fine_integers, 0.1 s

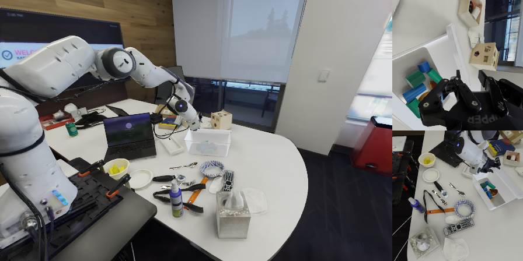R 821 -105 177, 75 14 -65, 66 -7 75, 45. Camera -55 -627 654, 75 47 -46, 52 -85 -2
82121,-10493,17738,17610,17602,9530,4507

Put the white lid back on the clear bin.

81102,-9570,18151,16340,18139,9048,4587
